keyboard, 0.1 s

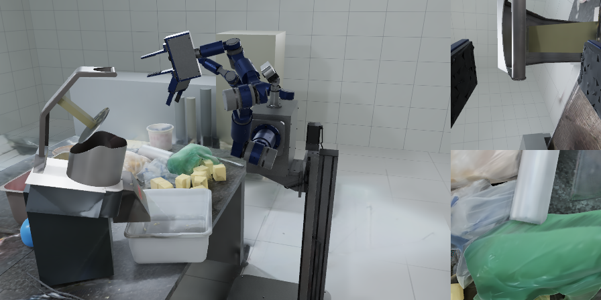R -316 542 2339, -39 90 18, 43 0 90, 86. L -268 197 1392, -97 24 0, 24 97 8, 57. Base. Head 13 37. Camera 985, 0 34 94, 100 0 0

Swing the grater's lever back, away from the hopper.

L> x1 B 5 1 -0.1
